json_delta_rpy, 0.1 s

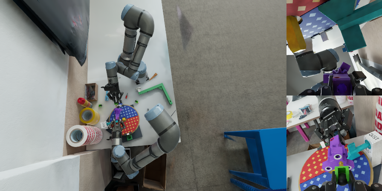R 302 -85 236, 26 79 -56, 87 -45 -22, 22. L 344 19 211, -35 -92 -19, 86 -39 34, 27. Camera 219 244 1429, -11 -24 -96, -91 42 0

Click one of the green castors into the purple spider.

{"right": {"position": {"x": 0.3, "y": 0.5, "z": 0.0}, "grip": 0.00}, "left": {"position": {"x": 0.5, "y": 0.4, "z": -0.3}, "rotation": {"roll": -0.2, "pitch": 0.4, "yaw": 0.2}, "grip": 0.00}}
